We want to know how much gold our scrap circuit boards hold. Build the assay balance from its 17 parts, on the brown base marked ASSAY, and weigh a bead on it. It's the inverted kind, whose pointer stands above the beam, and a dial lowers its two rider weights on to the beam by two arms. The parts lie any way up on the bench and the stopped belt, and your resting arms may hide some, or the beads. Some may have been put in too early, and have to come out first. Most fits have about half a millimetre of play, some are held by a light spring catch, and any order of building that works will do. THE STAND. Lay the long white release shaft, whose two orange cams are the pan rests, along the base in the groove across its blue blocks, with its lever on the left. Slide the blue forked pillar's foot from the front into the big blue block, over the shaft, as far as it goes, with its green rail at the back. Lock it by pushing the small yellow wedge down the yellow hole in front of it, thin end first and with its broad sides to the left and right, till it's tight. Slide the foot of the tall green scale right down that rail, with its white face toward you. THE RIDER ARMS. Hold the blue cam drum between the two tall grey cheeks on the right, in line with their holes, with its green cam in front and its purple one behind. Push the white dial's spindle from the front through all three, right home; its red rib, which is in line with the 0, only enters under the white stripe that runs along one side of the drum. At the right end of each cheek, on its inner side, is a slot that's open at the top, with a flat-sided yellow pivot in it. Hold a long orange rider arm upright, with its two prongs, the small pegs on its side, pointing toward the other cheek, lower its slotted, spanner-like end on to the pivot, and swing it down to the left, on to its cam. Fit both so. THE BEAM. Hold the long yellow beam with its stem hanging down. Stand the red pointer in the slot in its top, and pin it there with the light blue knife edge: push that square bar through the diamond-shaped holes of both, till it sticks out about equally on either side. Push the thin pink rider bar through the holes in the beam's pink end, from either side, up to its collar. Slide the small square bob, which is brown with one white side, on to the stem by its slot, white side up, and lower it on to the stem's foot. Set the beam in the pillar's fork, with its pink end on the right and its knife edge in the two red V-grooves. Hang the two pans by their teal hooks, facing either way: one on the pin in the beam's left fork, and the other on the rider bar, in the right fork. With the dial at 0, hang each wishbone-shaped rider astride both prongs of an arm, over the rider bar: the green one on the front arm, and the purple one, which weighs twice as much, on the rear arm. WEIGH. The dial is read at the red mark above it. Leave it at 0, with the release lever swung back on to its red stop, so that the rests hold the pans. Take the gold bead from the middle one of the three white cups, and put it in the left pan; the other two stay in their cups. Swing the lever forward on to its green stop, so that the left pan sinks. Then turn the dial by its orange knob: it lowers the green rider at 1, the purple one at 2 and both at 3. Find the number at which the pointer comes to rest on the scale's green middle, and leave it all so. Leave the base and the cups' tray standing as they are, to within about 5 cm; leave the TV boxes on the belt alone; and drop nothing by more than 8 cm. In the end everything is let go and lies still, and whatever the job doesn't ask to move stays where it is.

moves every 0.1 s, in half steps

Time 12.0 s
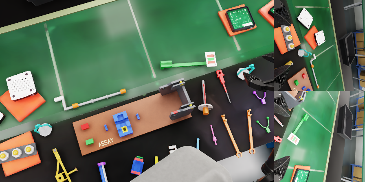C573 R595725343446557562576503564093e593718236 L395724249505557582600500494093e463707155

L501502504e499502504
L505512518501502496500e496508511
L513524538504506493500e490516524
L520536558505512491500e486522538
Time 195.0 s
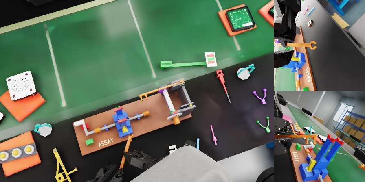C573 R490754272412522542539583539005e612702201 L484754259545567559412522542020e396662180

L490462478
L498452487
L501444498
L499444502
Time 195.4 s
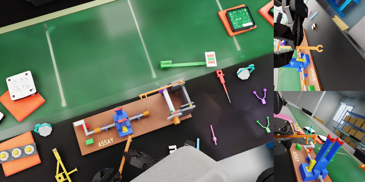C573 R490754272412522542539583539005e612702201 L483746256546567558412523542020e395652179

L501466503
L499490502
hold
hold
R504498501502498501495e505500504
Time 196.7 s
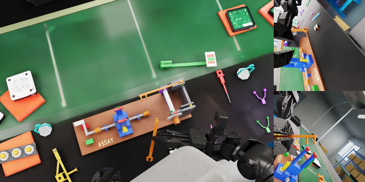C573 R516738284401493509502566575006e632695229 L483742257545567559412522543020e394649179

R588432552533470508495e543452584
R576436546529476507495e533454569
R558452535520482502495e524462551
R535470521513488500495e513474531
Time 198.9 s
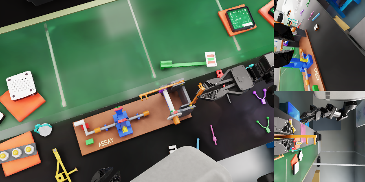C573 R548718312406500466466500594006e632689259 L483742257545567559412522543020e394649179

R498506499
R500510500
R500512500501502498495
R500510500
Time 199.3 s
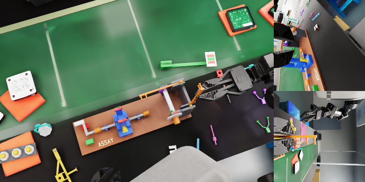C573 R548719312406501467467500594006e632689259 L483742257545567559412522543020e394649179

R501510496
R501510498
R501512498e500496506
R500508500e501492509
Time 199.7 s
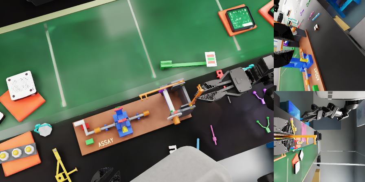C573 R548721312406501467467500594006e632690259 L483742257545567559412522543020e394649179

R500504500
hold
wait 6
R500504500
R502508501
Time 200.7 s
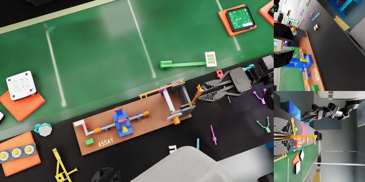C573 R548722312406501467467500594006e632689260 L483742257545567559412522543020e394649179

R500508500
R500508500
R500508500
R500508500
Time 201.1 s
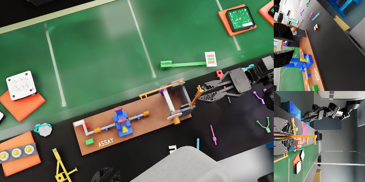C573 R548723312406501467467500594006e631690260 L483742257545567559412522543020e394649179

R498508499
R497510501
R499508502e500496508
R499508502e501494509
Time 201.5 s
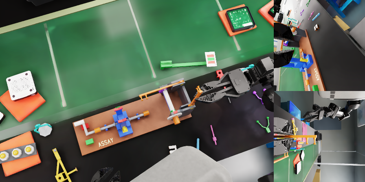C573 R548724312406501467467500594006e630690260 L483742257545567559412522543020e394649179

R502510501
R502506501
R499508502
R499510502
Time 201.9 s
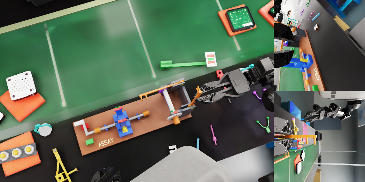C573 R548725312406501467467500594006e630690261 L483742257545567559412522543020e394649179

R499508502
R502508501
R502510501
R499508502e500496508
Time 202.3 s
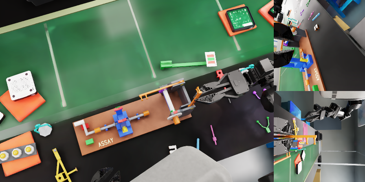C573 R548727312406501467467500594006e629691261 L483742257545567559412522543020e394649179

R499504502e501492509
hold
hold
hold
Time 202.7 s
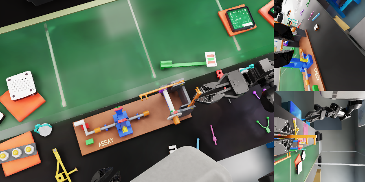C573 R548727312406501467467500594006e630690262 L483742257545567559412522543020e394649179

R490504497504500487495
R479506494510500474495
R484504491509500478495
R484506491507500477495
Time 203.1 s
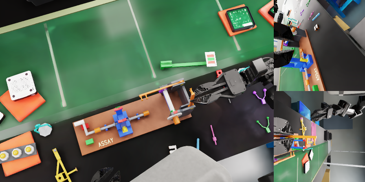C573 R544728311407516468467499595006e635682263 L483742257545567559412522543020e394649179

R478508489509500471495
R483506488507498477495
R485508489507498477495
R478512489511500472495
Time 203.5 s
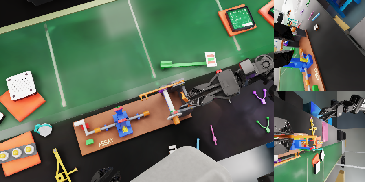C573 R540729309411535470468500595006e639673264 L483742257545567559412522543020e394649179

R484508491510498476495
R484510491510498476495
R480514492511500472495
R486510491509500478495
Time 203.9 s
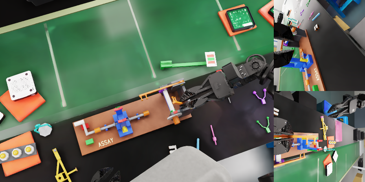C573 R536732308419553473468500595006e641665266 L483742257545567559412522543020e394649179

R486512491509498478495
R481516492511498472495
R485512495509498478495
R485514495509498478495
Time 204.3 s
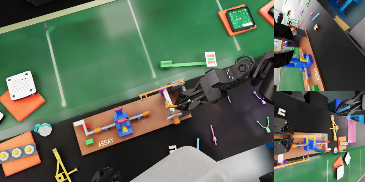C573 R533735307430568476467500594006e640665268 L483742257545567559412522543020e394649179

R483518495511500472495
R487512496508500480495
R487514496508500480495
R487518496510500474495
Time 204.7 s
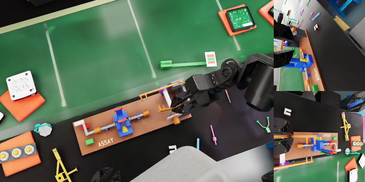C573 R530738306443580481468499595006e636670272 L483742257545567559412522543020e394649179

R487516496509498478495
R489514496506498481495
R490514499508500481495
R490514499508500481495
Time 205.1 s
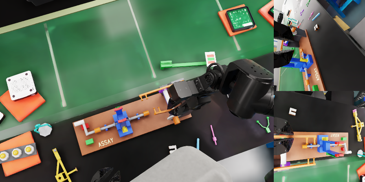C573 R529742305456589485467499595006e629676278 L483742257545567559412522543020e394649179

R492512498507498483495
R492510498507498485495
R494510500504500487495
R494510500504500487495
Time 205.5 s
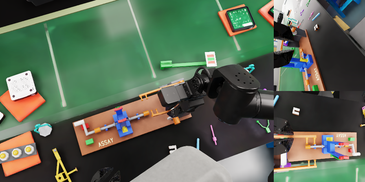C573 R528744305467594489467500594006e623679283 L483742257545567559412522543020e394649179

R494508500505500489495
R496506499505500491495
R496506499503498490495
R496504499502498492495
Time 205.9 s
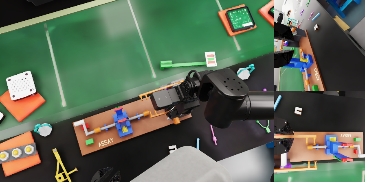C573 R527746304473596491467500594006e618679287 L483742257545567559412522543020e394649179

R496506501504500493495
R496506501504500493495
R496506499503500490495
R496508499503500490495
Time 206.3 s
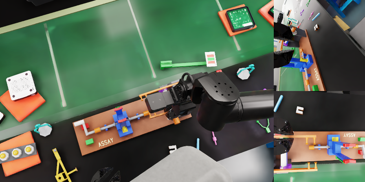C573 R527747304479597493467499595006e614679290 L483742257545567559412522543020e394649179

R496508501503498490495
R496508499503498490495
R496508499505500491495
R496506499504500493495
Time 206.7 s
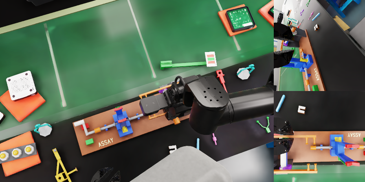C573 R527749304486599496467499594006e608678294 L483742257545567559412522543020e394649179

R496502499
hold
hold
hold
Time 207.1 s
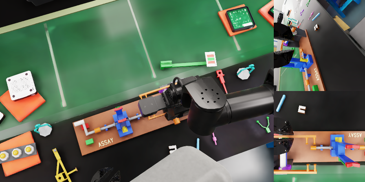C573 R527750304487599497467499594006e607678295 L483742257545567559412522543020e394649179

R497500501500500500517
R497500501500500500517
R500500500500500500514
R500500500500500500505
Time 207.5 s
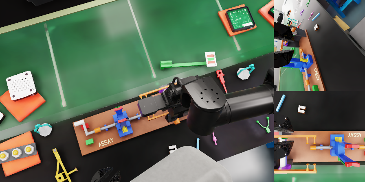C573 R526750304487599497467499594020e607678295 L483742257545567559412522543020e394649179

hold
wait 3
R502492501
R502484501
R504476501
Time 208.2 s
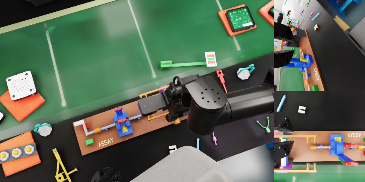C573 R526748304487599496467499594021e607677296 L483742257545567559412522543020e394649179

R506472502
R505470504
R505470504
R504462501
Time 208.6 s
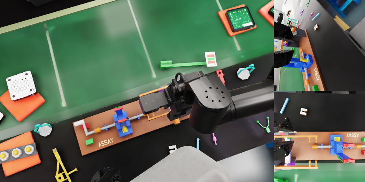C573 R527742304487599496467499594021e607674297 L483742257545567559412522543020e394649179

R502454501
R499470502
R499490504
hold
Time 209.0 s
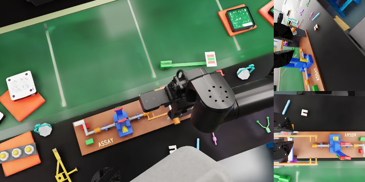C573 R527737305487599497467499594021e607671298 L483742257545567559412522543020e394649179

hold
R501500504e497498501
R494502519502502501500e495502503
R483506543504504501500e489508503
R474510563506506502500e482512503
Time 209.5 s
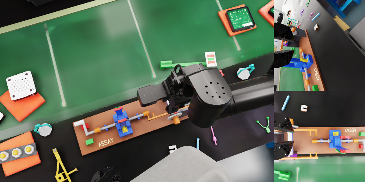C573 R525737311486599499468496595021e605672299 L483742257545567559412522543020e394649179

R473514580508510502500e479516502
R475516593508512502500e477520501
R483522603508512500500e473522500
R492528613509514499500e471524499
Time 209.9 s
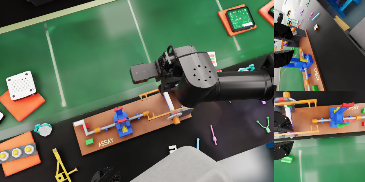C573 R520741332486599507476489596021e600675299 L483742257545567559412522543020e394649179

R503534612509514497500e467526498
R516540610509514492500e465528498
R531548602505514489500e461528496
R547556592502514486500e462528495
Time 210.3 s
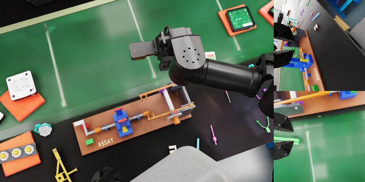C573 R523747352491599514482484597021e593680299 L483742257545567559412522543020e394649179

R559562579499514483500e463528493
R569566561498514480500e461526492
R575570542494512479500e463526491
R578572524490510478500e466524489
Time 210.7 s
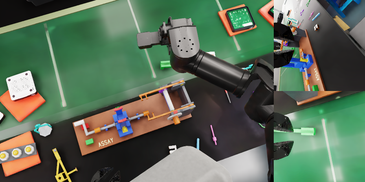C573 R539761367508599513489488599021e585686297 L483742257545567559412522543020e394649179

R579568510490510478500e468522490
R572562497489508480500e472520489
R564556488488506484500e476516490
R553546485490504486500e480514492
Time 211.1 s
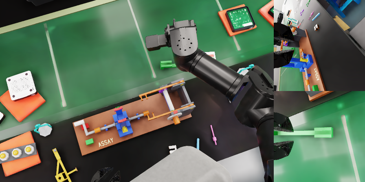C573 R553773367522597505492496600021e580689296 L483742257545567559412522543020e394649179

R540534485491504489500e485510493
R521522488494502494500e489506496
R508510494e496502499
R501504496
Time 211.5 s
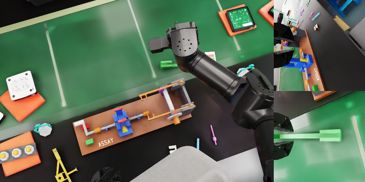C573 R557776366526596502494500600021e578690295 L483742257545567559412522543020e394649179

hold
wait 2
R500506500500500500509
R503508499500500500509
R503510499500500500507
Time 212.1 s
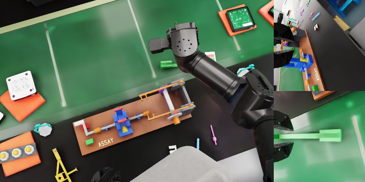C573 R557777366526596502494500600028e578690295 L483742257545567559412522543020e394649179

R503512499
R501512498
R501510498
R501510498
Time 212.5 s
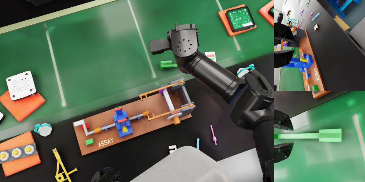C573 R558779366526596502494500600029e578691294 L483742257545567559412522543020e394649179

R501510498
R501512498
R501512498
R501510496
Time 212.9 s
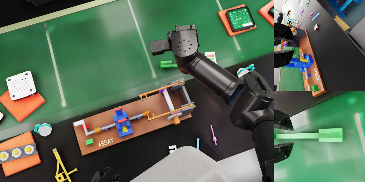C573 R558781366526596502494500600029e577691294 L483742257545567559412522543020e394649179

R501510498
R501510498
R503510499
R501512498
